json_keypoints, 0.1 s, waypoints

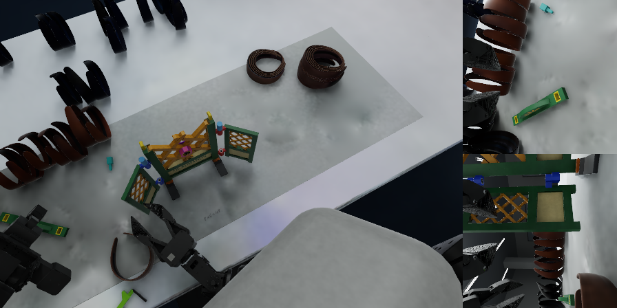R 385 172 155, 91 41 -1, -41 91 0, 38. L 496 422 161, 60 15 -78, -36 93 -10, 30. Camera 165 21 872, 34 -17 -93, -44 -90 0
{"right": {"points": [275.5, 123.4, 157.0, 397.0, 145.6, 155.3, 373.3, 198.8, 155.4]}, "left": {"points": [423.7, 403.2, 255.3, 487.0, 444.7, 158.9, 505.1, 398.4, 163.8]}}

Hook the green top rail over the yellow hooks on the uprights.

{"right": {"points": [269.4, 121.1, 157.7, 391.2, 142.2, 156.8, 367.5, 196.2, 157.0]}, "left": {"points": [426.4, 406.8, 248.6, 487.6, 450.0, 151.5, 507.1, 403.8, 156.3]}}
